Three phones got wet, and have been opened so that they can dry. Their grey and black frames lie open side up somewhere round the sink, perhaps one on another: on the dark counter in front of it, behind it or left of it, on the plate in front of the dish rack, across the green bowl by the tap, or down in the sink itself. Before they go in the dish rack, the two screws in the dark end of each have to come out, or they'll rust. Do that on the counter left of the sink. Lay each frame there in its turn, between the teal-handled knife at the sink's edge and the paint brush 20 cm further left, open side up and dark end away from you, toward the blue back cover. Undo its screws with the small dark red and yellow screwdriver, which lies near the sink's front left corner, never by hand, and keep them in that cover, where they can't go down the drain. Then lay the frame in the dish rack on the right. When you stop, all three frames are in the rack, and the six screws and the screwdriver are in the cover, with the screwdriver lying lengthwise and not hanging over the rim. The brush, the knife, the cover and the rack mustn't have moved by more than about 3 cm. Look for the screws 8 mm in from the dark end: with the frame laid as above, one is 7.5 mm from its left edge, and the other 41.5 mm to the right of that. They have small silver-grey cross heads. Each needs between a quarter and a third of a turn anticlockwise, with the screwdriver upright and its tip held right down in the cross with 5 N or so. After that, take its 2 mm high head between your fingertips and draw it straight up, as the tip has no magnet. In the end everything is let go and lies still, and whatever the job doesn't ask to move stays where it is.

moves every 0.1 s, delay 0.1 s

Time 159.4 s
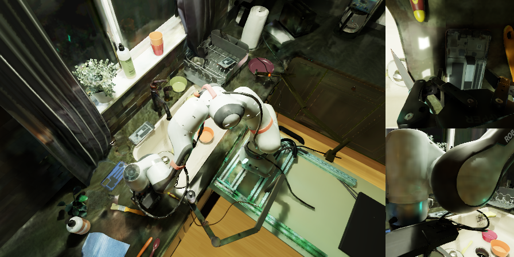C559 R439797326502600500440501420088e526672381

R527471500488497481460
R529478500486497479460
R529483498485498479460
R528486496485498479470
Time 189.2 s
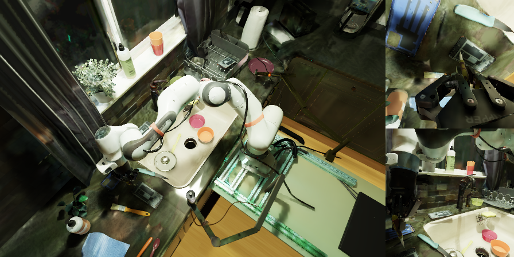C559 R421772334511596474599487493019e519686405

R491499496511530502490
R491498496510530503490
R492498497510530503490
R492497497510530504490
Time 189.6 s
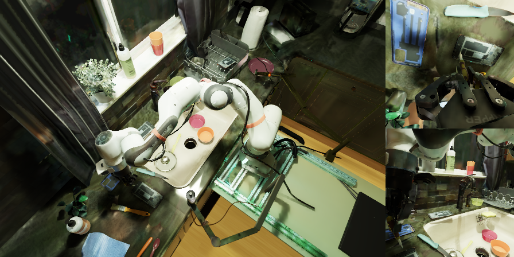C559 R420773332505598480593488465019e520683401

R492498497509529505490
R492497497509529505490
R493497498509529506490
R493497499508530506490
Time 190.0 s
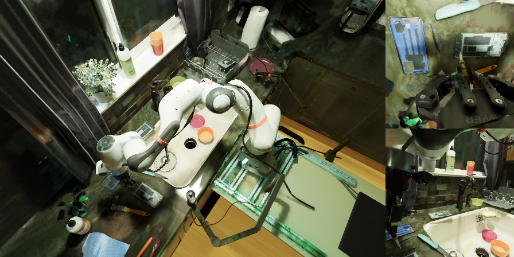C559 R418773331499599486580492440019e521680396

R493497499508530507490
R494497500508529507490
R494497500507529508490
R495497500507529509490
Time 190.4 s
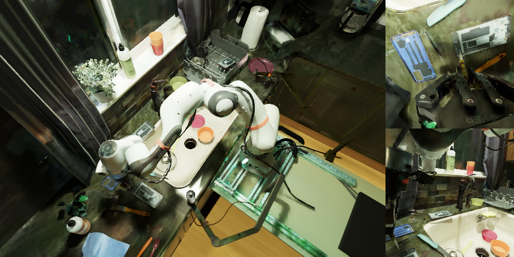C559 R417773330494599492560497420019e523677392

R495497501507529509490
R496497501507528510490
R496497501506528510490
R497497500506528511490
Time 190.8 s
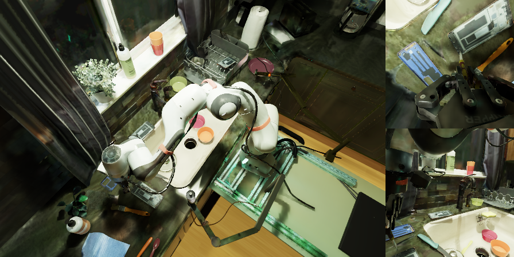C559 R416773330488599498535503406019e525674388

R499497500505528511490
R500497500505527511490
R501497500504527512490
R501497500503527512490
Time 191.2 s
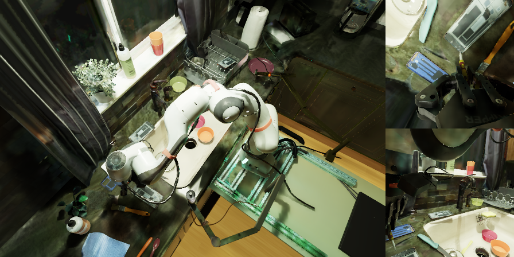C559 R416773330482598505507507401019e527672384

R502498500503527513490
R503498500502526513490
R504499500502526513490
R506499499501526514490
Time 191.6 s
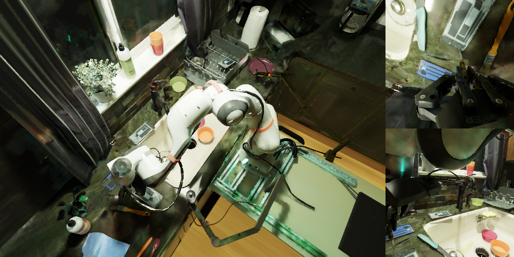C559 R416774331476596512480507402019e529670380

R506499499501526514490
R506499497500522513490
R506498497500518512490
R505498496500512510490
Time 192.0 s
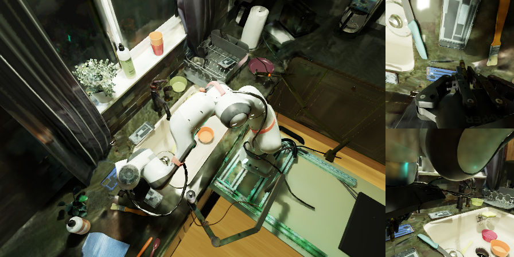C559 R417775332471594518456504410019e531668377

R504497497501509508490
R503497496501505507490
R501497495501502506490
R501497495501500505490
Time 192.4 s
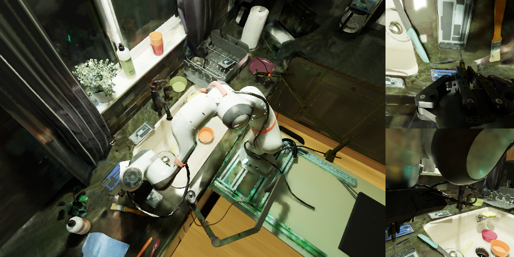C559 R418774332469593520449502414019e532667376

R501497494501499504490
R501497494501499504490
R501498494501499503490
R502499496
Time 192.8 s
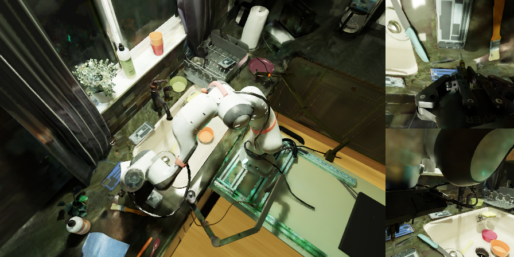C559 R418774331467592521449501414019e533666376

hold
hold
hold
hold
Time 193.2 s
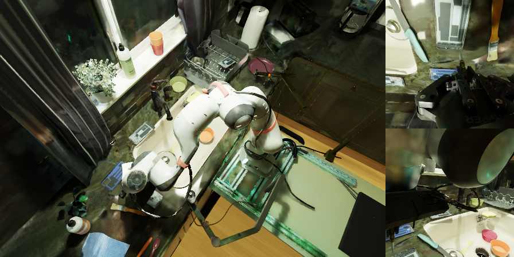C559 R419774331466592521449501414019e533666375

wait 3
R500500496
R500500494
R500501494
R500503494
R500504496
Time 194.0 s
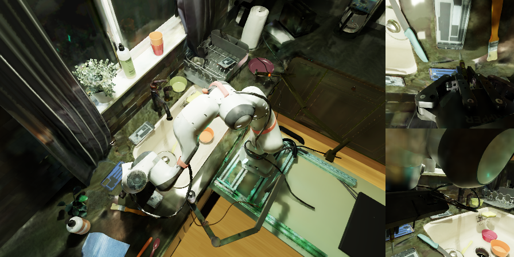C559 R419774330466592521450501414019e533666375

R499505497
R499506498
R499507498
R499507497
R498507497
R498506497
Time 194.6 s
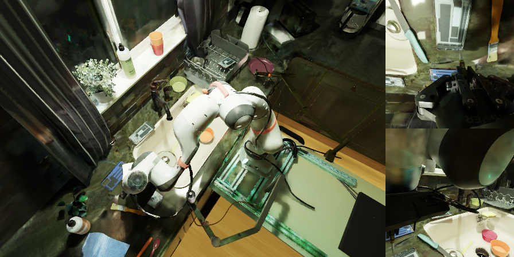C559 R419774330466592521450501414019e533666375

R497505497
R497505497
R497505497
R497505497
R497504497
R497502498
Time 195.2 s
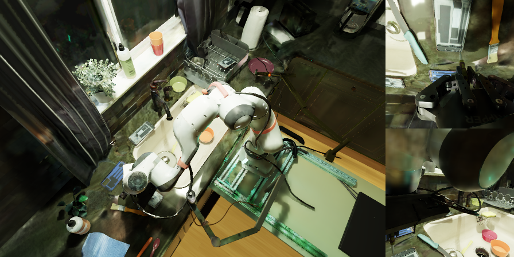C559 R420776330466592521450501414019e533666375

R496500499
R496498499
R497498499
R498499500
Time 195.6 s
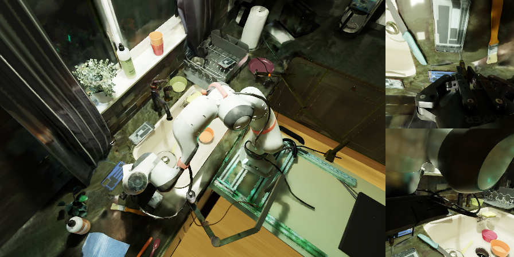C559 R419776329466592521449501414019e532667375

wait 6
R501499502
R502500503
R502500502
R502500502
R502500502
R502500502
R502500501
R502500501
R502500501
R502500501
R502500501
R502500501
R502500501
R502500501
R502499501
R502500501
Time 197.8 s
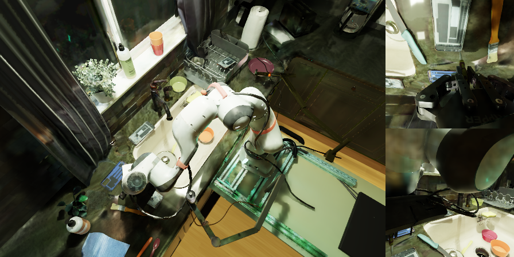C559 R419776330466592521449501414019e532667375

R502500501
R502501500
R501501500
R501502500
R501502500
R501502500
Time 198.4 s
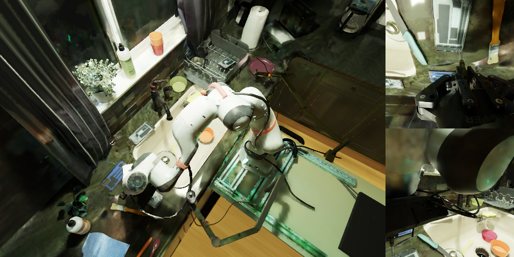C559 R419777330466592521450502414019e532667375

R501502500
R500502500
R500502500
R500502500
R500502500
R500502500
R500502500
R500502500
R500502500
R501502500
R501502500
R501502499
R501502499
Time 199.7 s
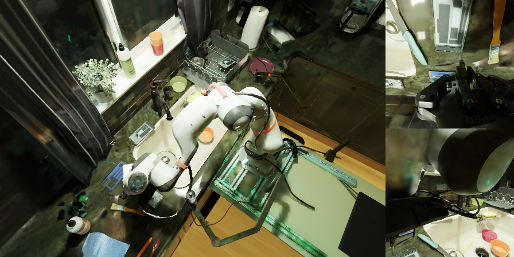C559 R419777330466592521450501414019e532667375

R501502499
R501502499
R504503500
R507505500501500499490
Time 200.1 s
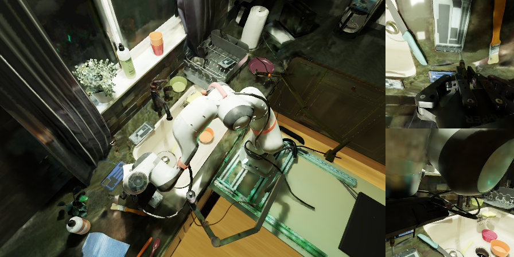C559 R419777330466592521449501414019e533667375

R511507500501497498490
R513508501501494497490
R513508501501490496490
R511508502501487496490
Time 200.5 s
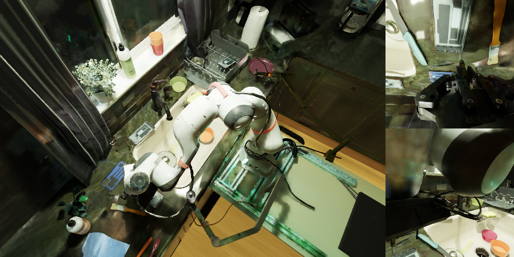C559 R420777330465591520452501412019e533666375

R509508502500482496490
R508508503500479496490
R508508503500476496490
R508508503500474497490
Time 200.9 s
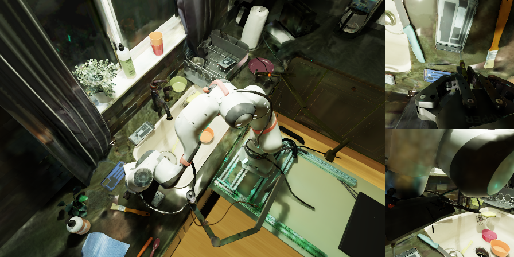C559 R421777330462591514468501405019e534665377

R507508502500474497490
R507508502500473497490
R507508502500473496490
R506508502500473496490
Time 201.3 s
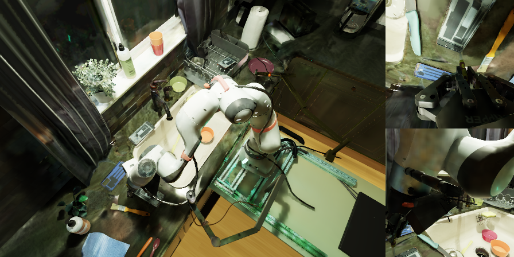C559 R421777330459591504493501400019e535664382

R506508501500473496490
R505508501500474496490
R504508500499473496490
R502508499499473497490
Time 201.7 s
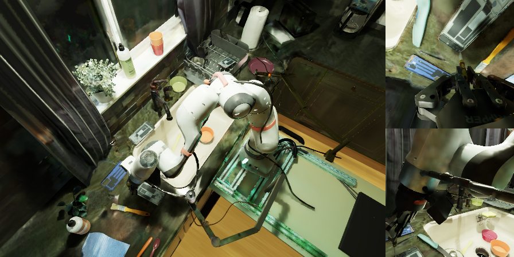C559 R422777331460591494519502402019e535664387

R501508499499473497490
R500508498498473497490
R499508498498473497490
R499508498498473497490
